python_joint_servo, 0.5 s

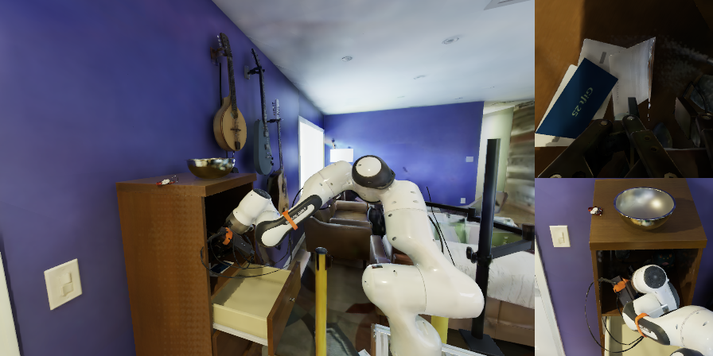R joints 99 -35 -102 -122 -54 164 88, 695 -18 289, 65 18 -74, 58 50 64, 39. Camera 113 620 695, 43 -89 -12, -90 -43 -4
arm.servo_j([1.731, -0.612, -1.773, -2.129, -0.948, 2.859, 1.530])
arm.gripper.move(0.039)

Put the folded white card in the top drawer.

arm.servo_j([1.951, -0.658, -1.980, -2.030, -1.020, 2.903, 1.588])
arm.gripper.move(0.028)
